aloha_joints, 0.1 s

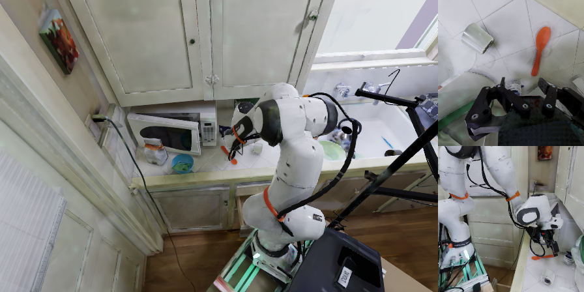R joints -62 15 22 -140 -19 172 -2, 446 -341 90, 24 -19 -95, 38 92 -9, 83. Camera -25 336 1051, 41 -47 -78, -75 -66 0
[-1.084, 0.258, 0.382, -2.439, -0.338, 3.000, -0.028, 0.94]

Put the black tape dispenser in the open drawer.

[-1.169, 0.358, 0.468, -2.361, -0.281, 3.060, -0.107, 0.94]
